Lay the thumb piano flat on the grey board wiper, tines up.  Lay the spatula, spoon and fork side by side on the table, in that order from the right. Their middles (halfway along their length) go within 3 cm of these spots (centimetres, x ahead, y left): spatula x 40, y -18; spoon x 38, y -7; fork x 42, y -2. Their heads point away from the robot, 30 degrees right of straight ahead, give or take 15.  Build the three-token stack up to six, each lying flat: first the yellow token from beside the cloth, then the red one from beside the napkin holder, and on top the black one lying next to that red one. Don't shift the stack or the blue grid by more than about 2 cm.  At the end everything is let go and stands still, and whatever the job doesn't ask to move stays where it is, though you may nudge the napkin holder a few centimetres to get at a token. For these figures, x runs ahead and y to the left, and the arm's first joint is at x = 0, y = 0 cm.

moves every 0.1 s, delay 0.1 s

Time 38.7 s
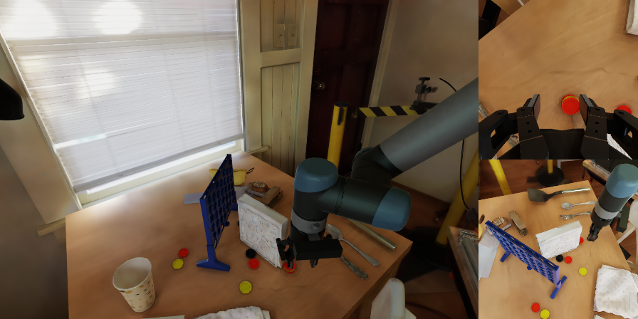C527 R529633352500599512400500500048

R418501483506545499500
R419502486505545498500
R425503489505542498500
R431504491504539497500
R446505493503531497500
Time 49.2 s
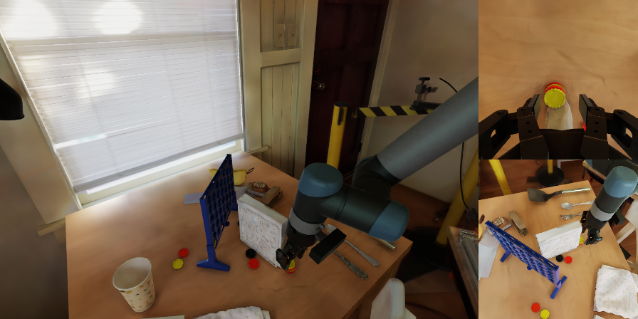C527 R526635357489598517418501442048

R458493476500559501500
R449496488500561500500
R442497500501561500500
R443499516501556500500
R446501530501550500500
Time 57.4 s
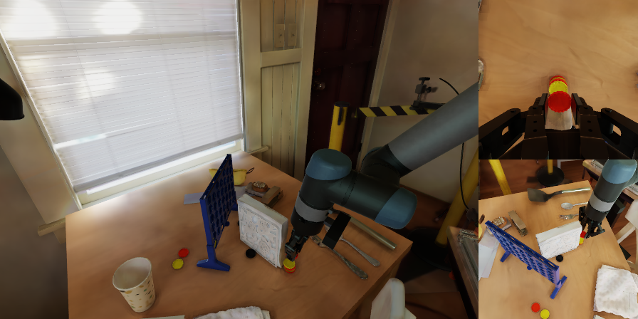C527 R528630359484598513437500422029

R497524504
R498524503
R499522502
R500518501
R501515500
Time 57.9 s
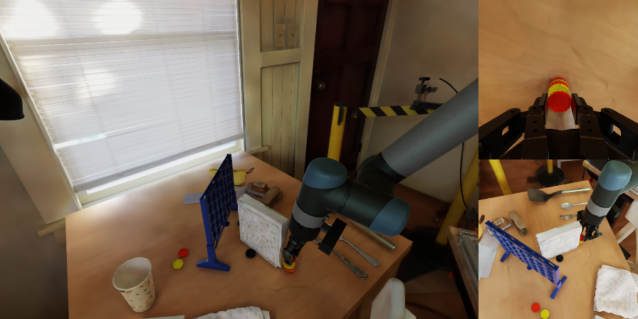C527 R527636360483598513437500423029

R501511500
R501508500
R501506500500500499519
R501504500500500499519
R501504500500500499519
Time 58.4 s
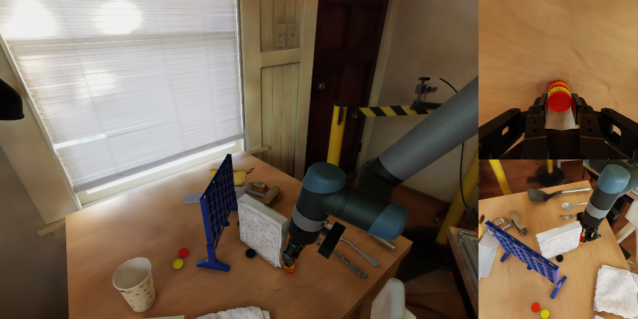C527 R527638360483598513437500423029

R501503500500500499519
R501502500500500500515
hold
hold
hold
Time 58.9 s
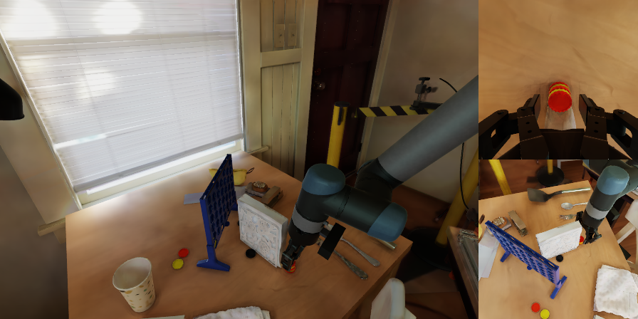C527 R527639360484598513437500423048

hold
R502491497
R504483495
R500478491500509500500
R496475487500517500500
R487480483500531499500
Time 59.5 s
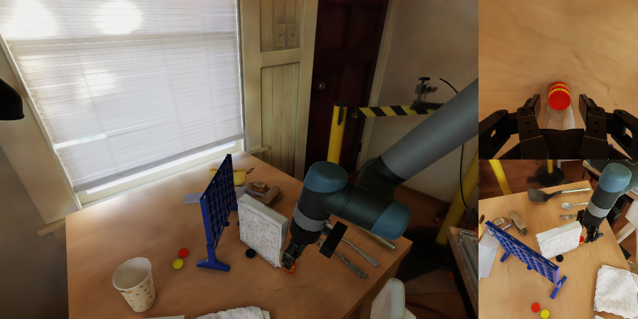C527 R528637359484598513435500424048

R479486480500542500500
R472491479500552500500
R467495478500558500500
R462497482500561500500
R458498486500563500500
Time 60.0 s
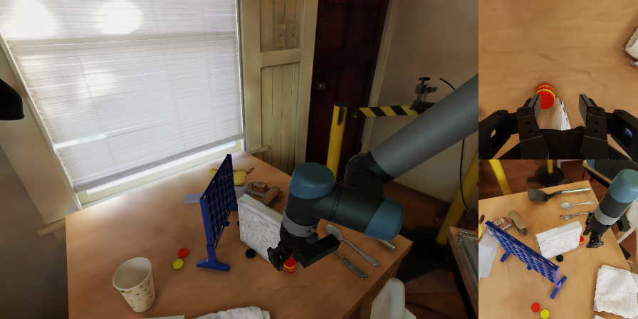C527 R522633354492598518409500459048

R453498497500562500500
R448499508500562500500
R448500526501559500500
R449500540501556500500
R456502551502550500500
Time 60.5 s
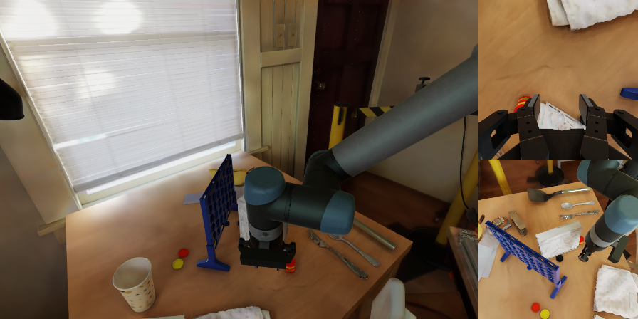C527 R510633353504598519401501517048

R464503558502544500500
R474503552502534500500
R482504545501526500500
R489502531501516500500
R493501519500510500500
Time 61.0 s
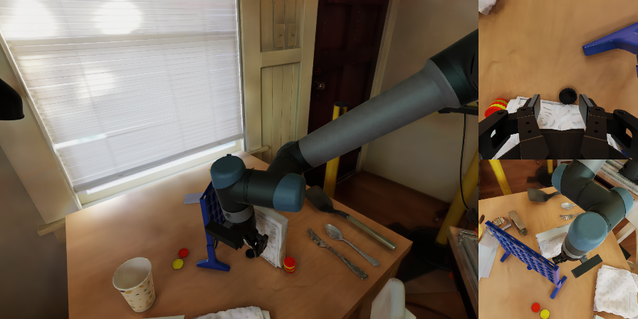C527 R498634367512598517419500559048

R496500511500505500500
R497500506
R498499503
R499499502
hold
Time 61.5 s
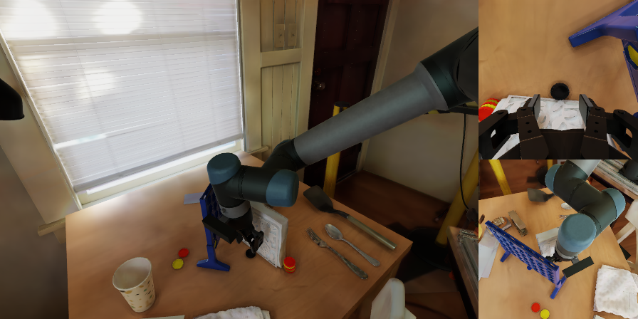C527 R497635372514598516425500566048

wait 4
R501508501
R502516503
R504524504
R505529504
R505528504
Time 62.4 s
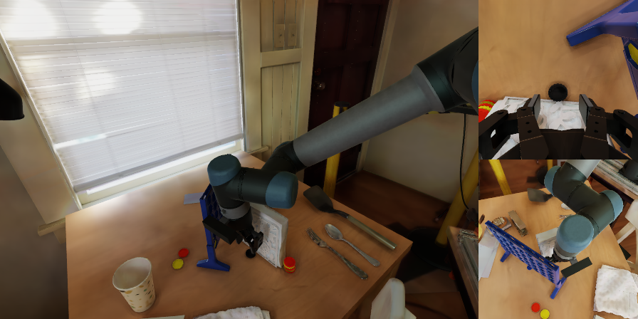C527 R497637373513598516425500566048

R505526503
R505521502
R504517502
R503512501
R503508500
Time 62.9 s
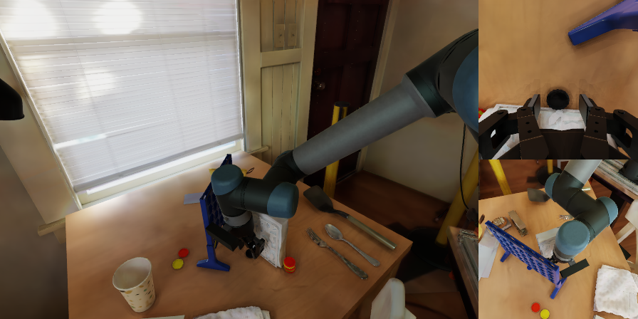C527 R498644374513598516425500566048

R502505500
R502504499
R502503499
R502502499
R502502499
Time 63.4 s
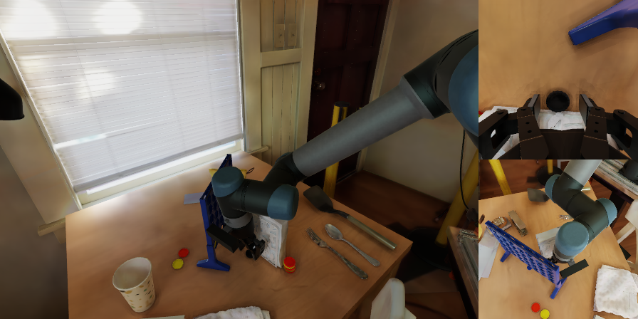C527 R498645374513598516425500566048

R502501499
hold
hold
hold
hold
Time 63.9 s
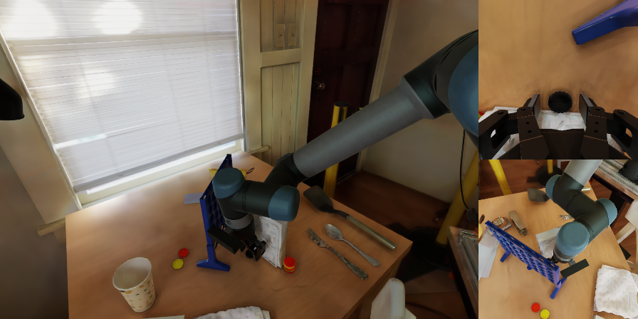C527 R498645374514598516425500566048

hold
R499498501
R499498501
R499498501
R499498500
R499498501
R499498501
R499498501
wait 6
R500501499500500500460
R500501499500501500460
R500501499500501500460
hold
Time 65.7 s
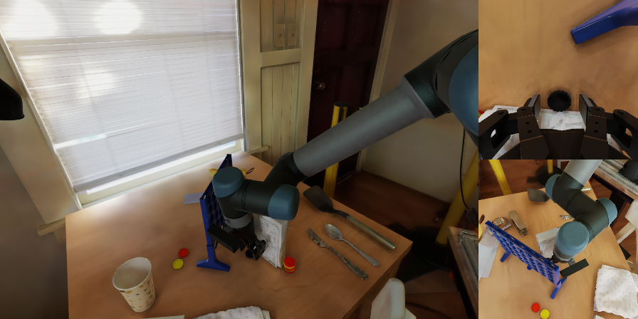C527 R498645374514598516425500566041

R500501499500500500466
R500501499500500499471
R499492498500499499471
R498484496500499499471
R501477487500493500490
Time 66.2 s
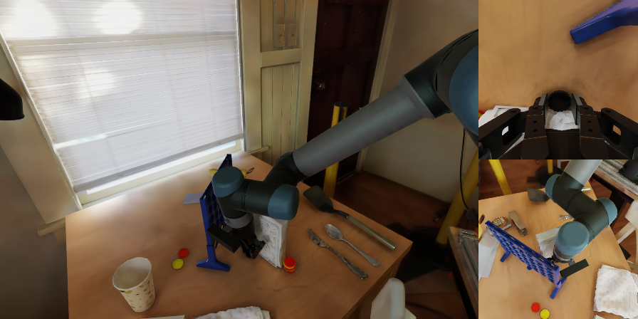C527 R498645374514598516425500566029

R505472478500487501490
R512475464499478501490
R518480454499470501490
R525484445499461501490
R529486440499455500490
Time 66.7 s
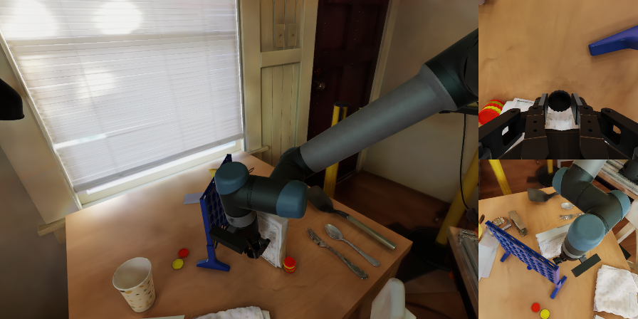C527 R500638366511598517415500553029

R537486446499449500490
R543485453499445500490
R548485467499442500490
R552485480500440500490
R550486495500441500490
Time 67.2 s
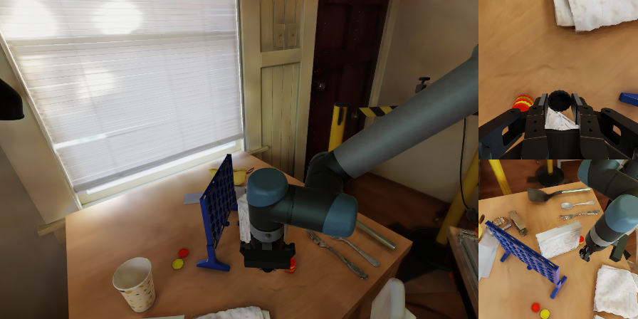C527 R511633352501598519400500503029

R547487508501442500490
R540489518501447500490
R534490525502450501490
R526493524502460501490
R520494521501468501490
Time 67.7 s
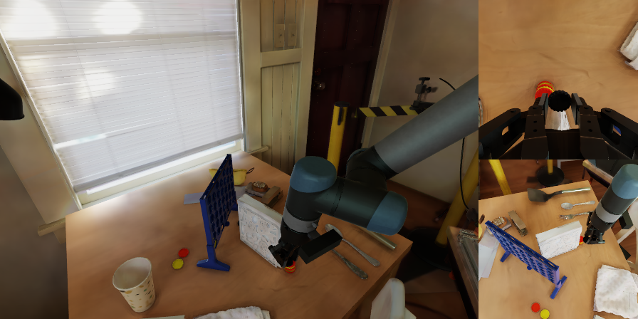C527 R524629354490598517415500448029

R513497515501479501490
R508498509500487500490
R505499505500493500490
R503500502500497500490
R502500501
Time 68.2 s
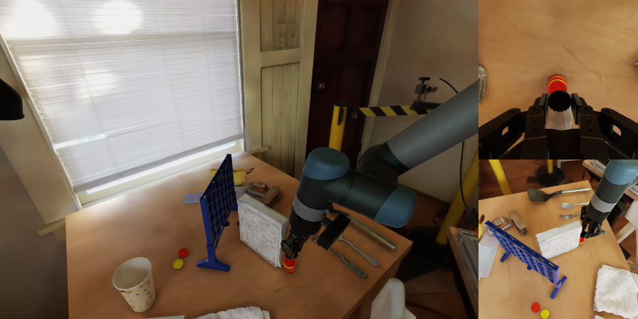C527 R528628359486598515428500430029

hold
hold
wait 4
R497507502
R495513505
R495520505
